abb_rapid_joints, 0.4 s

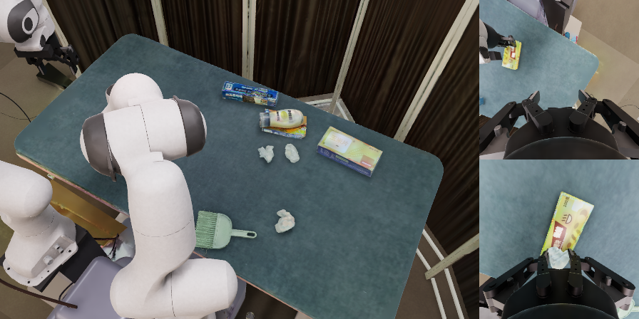R joints 34 25 14 -126 -14 147 -17, 361 153 45, -1 -5 -100, 51 -86 4, 38. L joints 11 -20 15 -141 6 122 128, 386 443 282, 0 1 -100, -48 88 0, 85. Camera -131 -466 1179, 47 25 -84, 48 -88 1
T_ROB_R: MoveAbsJ [34.1,25.2,14.1,-126.1,-14.2,147.3,-17.0], vmax, fine, tool0;
T_ROB_R: g_MoveTo 38.1;
T_ROB_L: MoveAbsJ [10.7,-20.0,15.1,-141.1,6.3,121.6,127.6], vmax, fine, tool0;
T_ROB_L: g_MoveTo 84.5;

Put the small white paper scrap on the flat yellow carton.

T_ROB_R: g_MoveTo 60.2;
T_ROB_L: g_MoveTo 84.7;
